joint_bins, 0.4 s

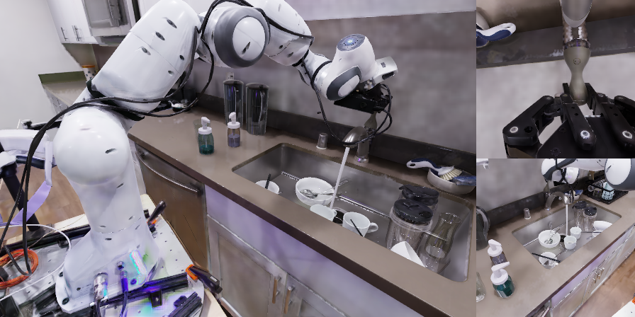R joints -8 44 2 -75 16 168 -18, 906 -112 231, 74 -1 -67, 3 100 1, 27. Camera -22 -492 468, 53 71 -46, 80 -60 -1

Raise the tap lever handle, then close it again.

123 121 135 106 131 141 122 0
